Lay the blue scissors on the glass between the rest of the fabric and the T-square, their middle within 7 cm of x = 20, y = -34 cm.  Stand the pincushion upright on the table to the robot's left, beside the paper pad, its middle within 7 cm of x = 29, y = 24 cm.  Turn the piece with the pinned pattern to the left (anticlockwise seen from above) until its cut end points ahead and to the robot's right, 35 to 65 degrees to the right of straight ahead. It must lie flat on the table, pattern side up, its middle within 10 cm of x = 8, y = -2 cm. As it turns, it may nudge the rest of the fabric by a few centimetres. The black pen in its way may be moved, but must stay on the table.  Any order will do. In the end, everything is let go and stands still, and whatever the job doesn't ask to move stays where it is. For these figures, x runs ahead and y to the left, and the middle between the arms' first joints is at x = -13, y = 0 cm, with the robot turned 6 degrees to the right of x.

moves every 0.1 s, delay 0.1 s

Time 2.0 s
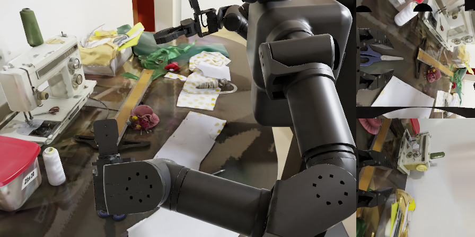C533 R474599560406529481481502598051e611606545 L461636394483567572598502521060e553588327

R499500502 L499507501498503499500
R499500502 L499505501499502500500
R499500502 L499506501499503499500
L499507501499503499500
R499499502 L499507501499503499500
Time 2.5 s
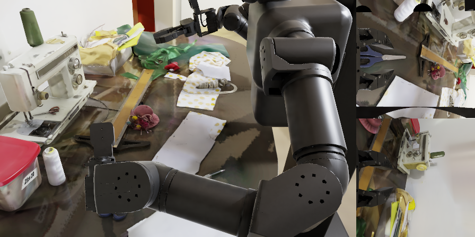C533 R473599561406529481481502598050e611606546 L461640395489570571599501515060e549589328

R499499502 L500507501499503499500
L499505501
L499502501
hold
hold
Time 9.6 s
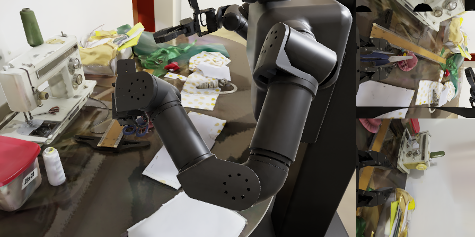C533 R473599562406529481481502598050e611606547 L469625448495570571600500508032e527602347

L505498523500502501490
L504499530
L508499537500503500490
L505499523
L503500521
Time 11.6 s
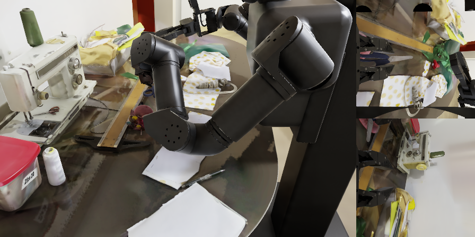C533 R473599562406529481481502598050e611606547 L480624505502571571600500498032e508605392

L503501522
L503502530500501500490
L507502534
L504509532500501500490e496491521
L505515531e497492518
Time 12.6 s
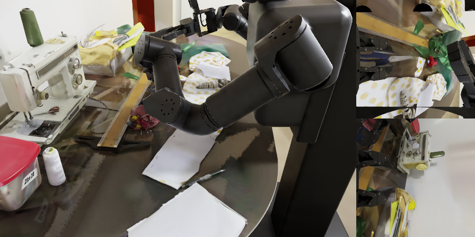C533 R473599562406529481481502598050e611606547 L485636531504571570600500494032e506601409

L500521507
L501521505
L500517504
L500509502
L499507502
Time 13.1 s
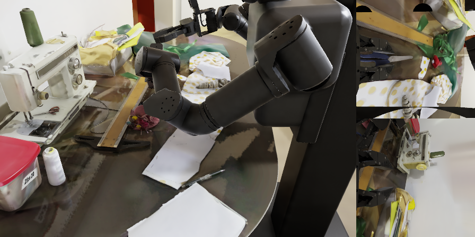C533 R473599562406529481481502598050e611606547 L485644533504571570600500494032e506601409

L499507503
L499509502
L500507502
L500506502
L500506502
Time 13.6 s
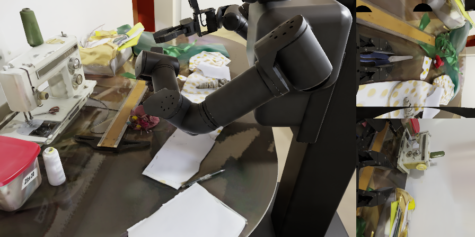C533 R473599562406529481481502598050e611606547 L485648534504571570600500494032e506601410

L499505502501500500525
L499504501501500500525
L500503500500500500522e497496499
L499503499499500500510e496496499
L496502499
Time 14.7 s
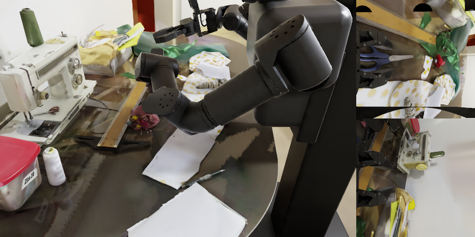C533 R473599562406529481481502598050e611606547 L485648534505571570600500493056e505599408

L493472482499499500500
L490471474498499501512
L488469469498499501512
L486477466498499501518e487483473
L486483468498499501513e489484473
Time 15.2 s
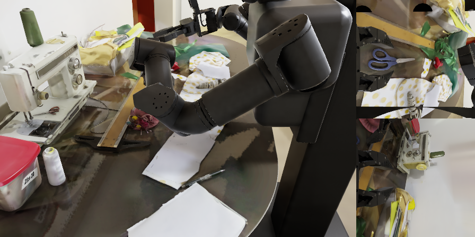C533 R473599562406529481481502598050e611606547 L482635521504574568600499495066e500594400

L486490472498499501508
L489492472498499500511
L488494468497499500509
L488495470497499501507
L489497470498499501510
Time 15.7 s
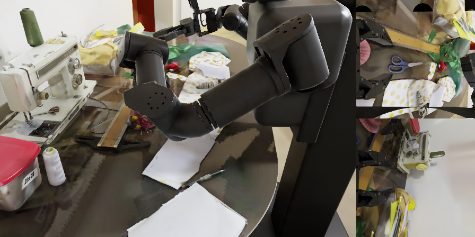C533 R473599562406529481481502598050e611606547 L476631505503577564600499496083e497589388

L490500468498500500508
L489501470498499500505
L491501475498499501507
L493501479498500501506
L494501482499500500505
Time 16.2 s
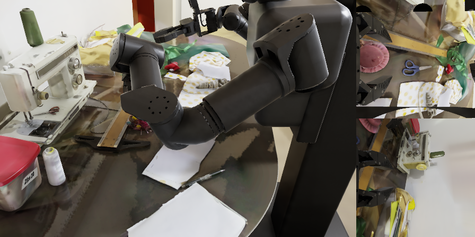C533 R473599562406529481481502598050e611606547 L471632491502579561600500498093e497586377

L495501486499500500500
L497501491
L498500493
L497501492
L497501492499499500500
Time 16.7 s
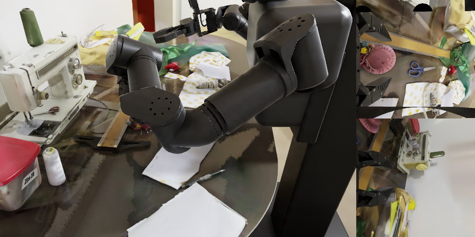C533 R473599562406529481481502598050e611606547 L469632485502580560600499498097e498584372

L498500493
L498499494
L497499493
L498499495
L499500498
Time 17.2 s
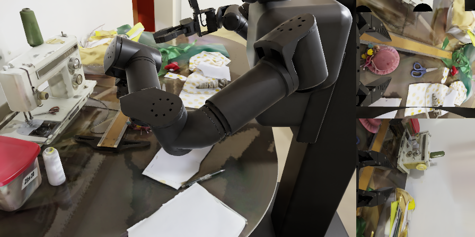C533 R473599562406529481481502598050e611606547 L468632481502581559600499499097e498584370

hold
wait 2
L500507500
L500514499
L501521498
L500524498
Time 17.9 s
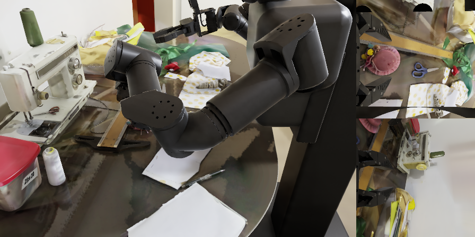C533 R473599562406529481481502598050e611606547 L468636481501580559600500498097e499585369

L500522498
L500519498
L499514499
L499511498
L499506499499500500460
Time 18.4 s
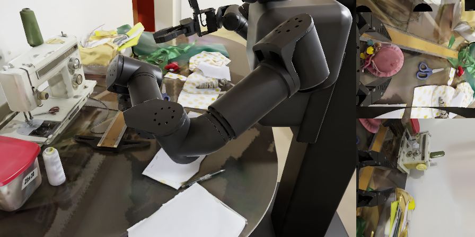C533 R473599562406529481481502598050e611606547 L468644481502580559600500498097e501588369

L499503499499500500460
L499501500500500500460
L499501499500499500460
L499501499499499500460
L500501499499500500460
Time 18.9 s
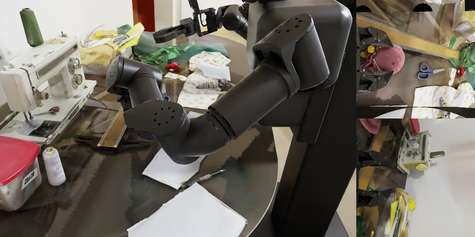C533 R473599562406529481481502598050e611606547 L468645481501581559600500498064e501588369

L500501500500500500460
L510500499
L519499497
L519495495
L513492494
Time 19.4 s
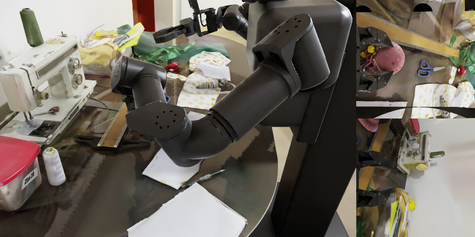C533 R473599562406529481481502598050e611606547 L472645480501581559600500498064e502589367

L504474488
L501458482
L496468489e500492492
L497487498e501501499
L502499501
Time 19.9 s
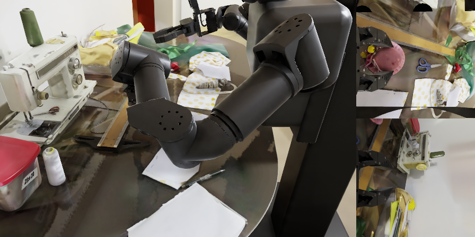C533 R473599562406529481481502598050e611606547 L474634474501581558600500499064e503586363

L501498501
L501498501
L501498501
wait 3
R499505490502498498500 L499498492
R498510480503495495500 L498497484
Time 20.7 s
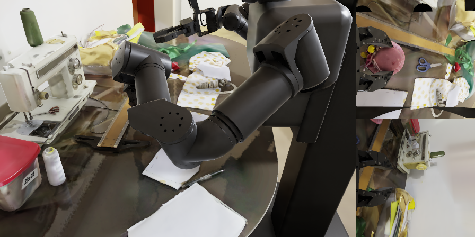C533 R473599561406530481480501598050e610606548 L475633473502581559600500498064e504586361

R497514470503492493500 L495496476
R497516467503492492500 L495495474
R498513472503493493500 L494496478
R498512472503493494500 L495497478
R497514469504492493500 L495497474
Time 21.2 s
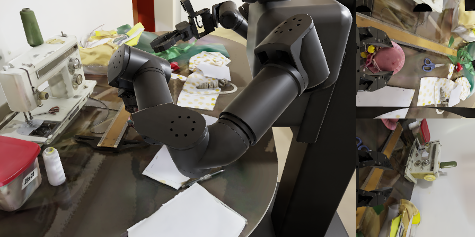C533 R472606548413541473470499595050e607603554 L473632463502581559600499498064e507583353

R496515464504491492500 L494497471
R497508478502495496500 L497498483
R498508478502495496500 L497500483
R498514471503493493500 L497499476
R496514464504490492500 L495501470
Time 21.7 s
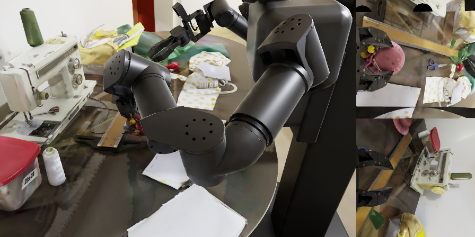C533 R471613535422552466459498591050e600601561 L471631451501581559600500498064e513579344

R497508478503494496500 L498501483
R497508480503495496500 L498502482
R498513472503493493500 L497501475e515499487
R497513465503491493500 L495502469e517498485
R497507480502495496500e479490512 L497501483
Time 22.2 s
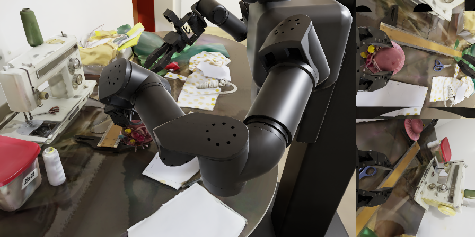C533 R470619521433563460448499585050e586598568 L470631439502581559600500497064e519577337

R500506479502494497500e483488512 L495501482
R502511472503492496500 L495500475
R504513465502491495500 L493501468
R505510465502491496500 L494501470
R507507465501491498500e479490506 L494501470
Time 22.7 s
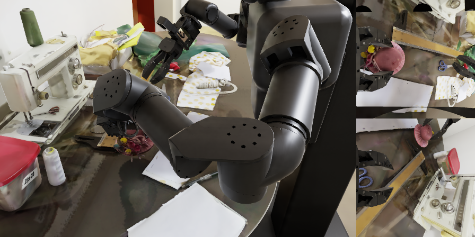C533 R471624507444569455437500578050e574595572 L468631428502581559600500497064e526574331

R508506465501491499500e482490506 L494502469
R510508467501491499500 L494502469
R511506464500491500500 L494501469
R512505463500491500500 L494501469
R508502477500494500500e489498500 L496501480
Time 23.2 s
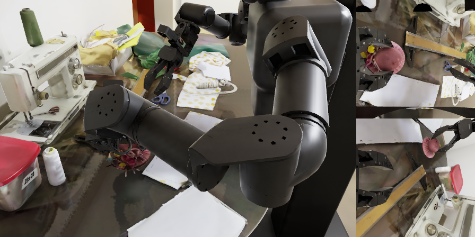C533 R476628487453571447425500566050e564594572 L466631412502581559600500497064e533569327

R507502478500494500500e488497500 L496503482
R509505472500492500500 L496504478
R511505465500491500500 L495506471
R508503477500494500500 L497505482
R507502476500494500500 L497508484
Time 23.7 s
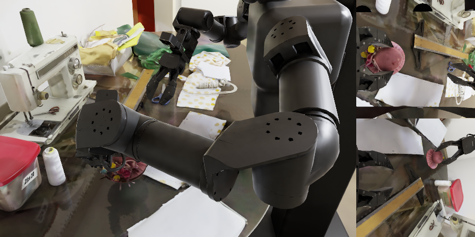C533 R480629475460571442418500557050e557596569 L464633402501581559600500498064e536568325

R510504470500492500500 L498511482
R512504464499491500500e480505490 L497515477
R508503478500495500500e487498497 L498510485
R508506479500495500500 L499511488
R510511473500494500500 L499514487
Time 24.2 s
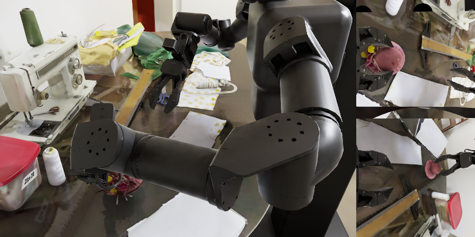C533 R484631463466571438412500548050e551598565 L463637396501581559600500498064e537568324

R513513468500493499500 L499517485
R513514473500495499500 L499515488
R511514478500497500500 L499512492
R510513482 L499509494
R509511485499498499500 L499507495
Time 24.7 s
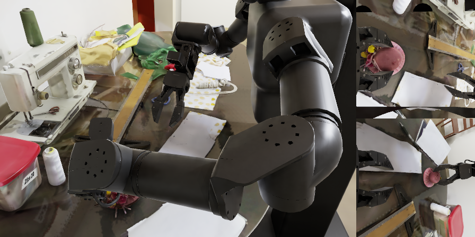C533 R488638451470571436409499541050e547603559 L463643391501581559600500498064e538569325

R505506491e497498500 L500505496e502506501
R504507494e498498501 L500503498e502505500
R503507496
R505507495
R504506495
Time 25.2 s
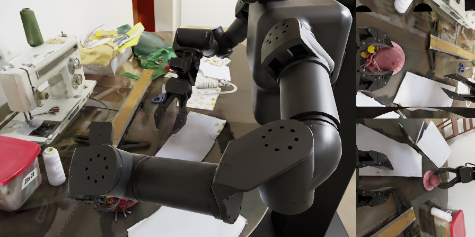C533 R490641447472571435408500540050e546604558 L463645390501581559600500498064e538571325

R504506495
R504506495
R503506495
R502504497 L500501500500500500529
R502502499 L500502500500500500529
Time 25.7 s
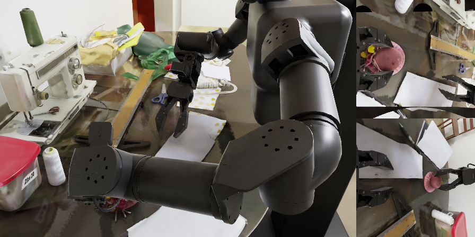C533 R492643445472571435408500540050e547605557 L463645390501581559600500498065e538571325

L500502500500500500525
L501501500500500500512
hold
hold
hold
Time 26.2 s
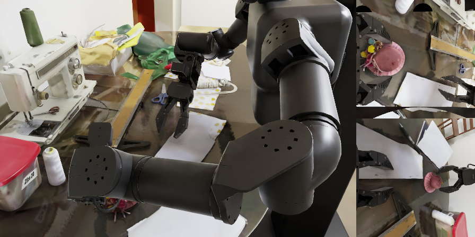C533 R492644445472571435408500540050e547605557 L463645390501581559600500498092e538571325

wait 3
R500503497 L500491499
R499506495 L500481499
R500509496 L498470497
R500510499 L498464495
R500508501 L497474495
R500507501 L498479492
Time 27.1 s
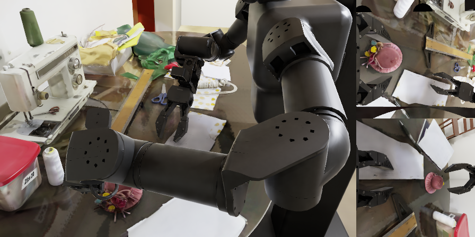C533 R492647444472570435408500540050e547606557 L463633388501581559600500498092e540566323

R500506500 L501480488
R501506500 L499479487
R501504500 L499486492
R500503501500500500490 L499489493
R500502502500500500490 L499490492
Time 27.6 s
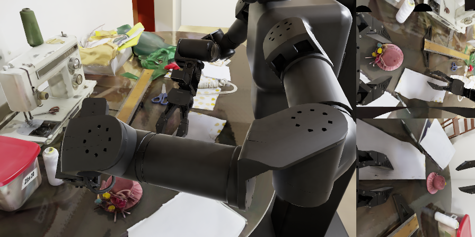C533 R492649443472570435408500540049e548606557 L464626384502581559600499498092e542563322

R500502502501500500492 L498491491
R500503503 L498492493
R500503503 L499493494
R499503503 L499495496
R499503503501501500460 L498497498
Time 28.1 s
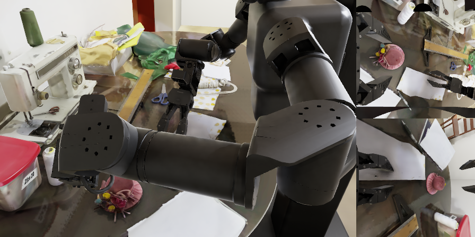C533 R492649443472570434408500539041e548605557 L464623381502581559600500498092e543562322

R499503503501501500460 L498498499
R498503504501501500468 L498498499
R501505503501500499485 L499499499
R502505502501500498492 L499499499
R502504502501500499492
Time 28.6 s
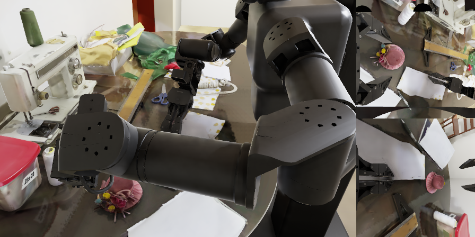C533 R491649443471570435408499540009e548605557 L464623380501581559600500498092e543562322

R502504502501500499492
R502501502
R502499502
R502496502
R501497501
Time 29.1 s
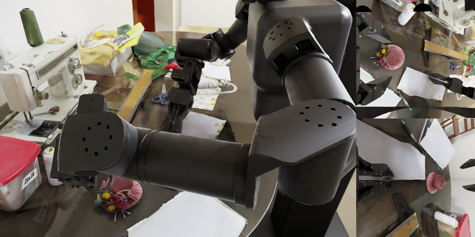C533 R492648444472571435408500540009e548605557 L464622380501581559600500498092e543562322

R499497499
R499497499
R499497499
R498497499
R498497499
R499497499
R499498499
hold
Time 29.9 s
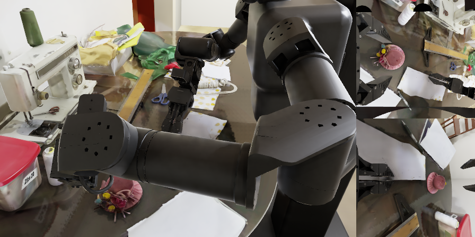C533 R492648444472571435408500540009e547604558 L464622380501581559600500498092e543562322

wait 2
R496499502500496500492
R492500505500491500492
R486502511501487501492
R485503513501484500492
R485503511501483500492
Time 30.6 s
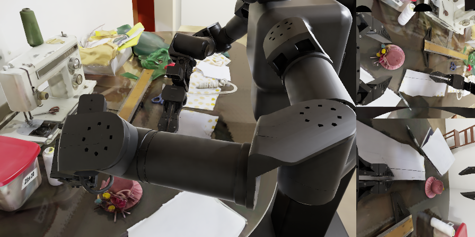C533 R489647445483570431403501524009e543599561 L464622380501581559600500498092e543562322

R486503507501483501492
R491503500501483501492
R494503495501484500492
R499502490501483500492
R501501488501483500492
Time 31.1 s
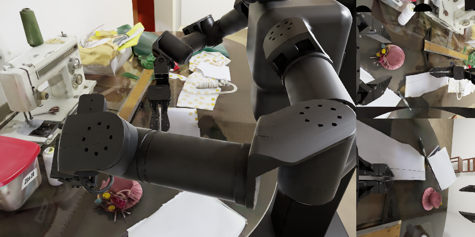C533 R486647445506570429400500492009e534593560 L464622380501581559600500498092e543562322

R506501489500483500492
R508502491500482501492
R512503496501482500492
R515502499501483500492e491503488
R515503500500485500492e495504491
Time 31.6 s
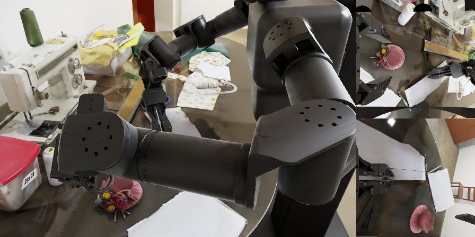C533 R491647441529571436409500459009e525591553 L464622380501581559600500498092e543562322

R514503499500489500492
R512505501501491500492
R509503500500493500492
R507503500500495499492
R507503501500495499492
